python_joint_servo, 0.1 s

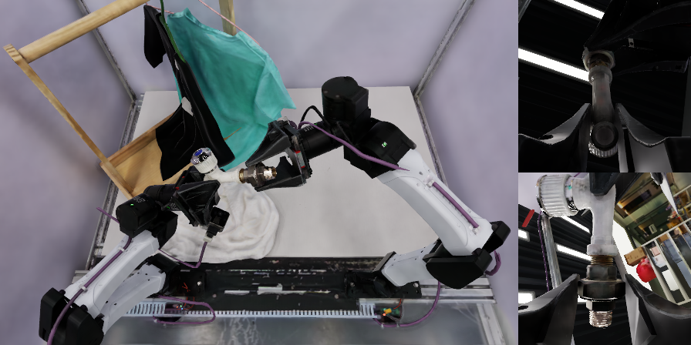R joints 45 81 100 -33 -64 114, 93 32 516, -36 93 -11, -53 -30 -79, 44. L joints -28 46 29 72 60 114, 101 105 471, -15 -90 41, 93 -27 -24, 23. Camera -164 7 970, 49 4 -87, 1 -100 -4
right.servo_j([0.794, 1.417, 1.743, -0.579, -1.125, 1.987])
right.gripper.move(0.044)
left.servo_j([-0.492, 0.796, 0.501, 1.264, 1.049, 1.986])
left.gripper.move(0.023)

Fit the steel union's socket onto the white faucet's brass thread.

right.servo_j([0.804, 1.420, 1.733, -0.569, -1.047, 2.036])
right.gripper.move(0.031)
left.servo_j([-0.485, 0.805, 0.490, 1.261, 1.043, 2.016])
left.gripper.move(0.010)
